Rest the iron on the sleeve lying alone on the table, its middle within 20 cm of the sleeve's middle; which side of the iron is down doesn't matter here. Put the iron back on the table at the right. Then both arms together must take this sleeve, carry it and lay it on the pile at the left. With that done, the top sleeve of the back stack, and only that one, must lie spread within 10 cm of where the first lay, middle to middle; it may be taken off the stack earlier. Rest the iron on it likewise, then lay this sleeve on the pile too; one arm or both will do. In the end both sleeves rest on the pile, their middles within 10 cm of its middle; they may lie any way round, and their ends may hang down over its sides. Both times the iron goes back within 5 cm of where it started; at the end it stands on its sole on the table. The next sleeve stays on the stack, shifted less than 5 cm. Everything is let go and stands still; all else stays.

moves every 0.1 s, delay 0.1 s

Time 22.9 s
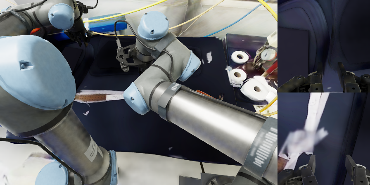C565 R499645341483597520479477595052 L425652394492600502599508490027

R573495472489517494506 L531508531499490494505
R573495473490516494500 L522507522499493495500
R573496473491517495505 L510503510500497498500
R573497474492518495500 L504502505
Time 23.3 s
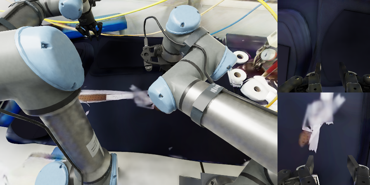C565 R525644331493599509498490600058 L435655405500600500600500502032

R573500474493519496500
R574502474495520497500
R574504475496522499500
R574505475497523499500
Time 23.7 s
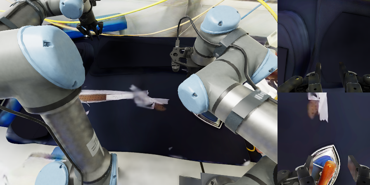C565 R551644321499600502522498598060 L436655406500600500600500502032

R568507478498523500500
R563508479499521500500
R546506485500516500500
R533504489500511500500
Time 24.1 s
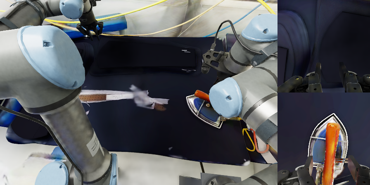C565 R574646313500600500548500588060 L436655406500600500600500502032

R515502495500505500500
R508501498
hold
hold
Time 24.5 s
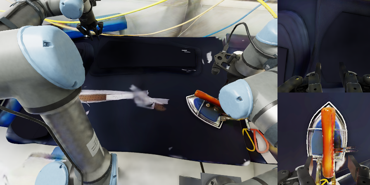C565 R580647311500600500554500584060 L436655406500600500600500502032

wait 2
R501508499 L498509497
R502517499 L497517493
R503531497 L493535487
R503538497 L491544484
R502540497500500499494 L490550483
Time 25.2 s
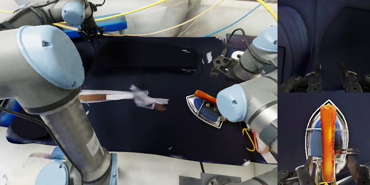C565 R581654310500600500554500584060 L435663403500600500600500502032

R502537499500500499494 L492549485
R501528499500500500490 L495541491
R500523499500500500495 L497533496
R500511499500500500460 L499522500
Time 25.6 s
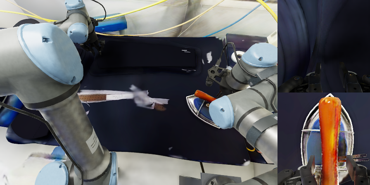C565 R582666310500600500554500584052 L432678398500600501600500502032

R500504500500500500460 L499517499
R500499500500500500460 L499509500499500500469
R500499500500500500460 L499505499499500500469
R500499500500500500468 L499502500499500500469
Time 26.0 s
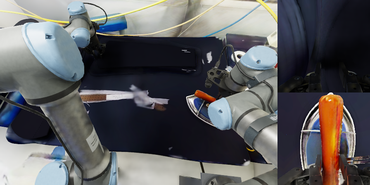C565 R582668310500600500554500584032 L432683398500600500600500502024

R500499500500500500468 L499502500500500500484
R500499500500500500468 L499501500500500500492
L499501500500500500492
L500501500500500500492
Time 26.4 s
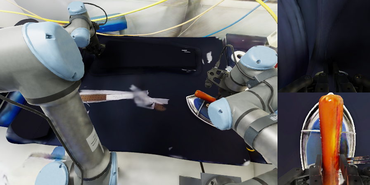C565 R582668310500600500554500584032 L432684398500600500600500501009

hold
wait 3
L495492497
L490483496
L479466489
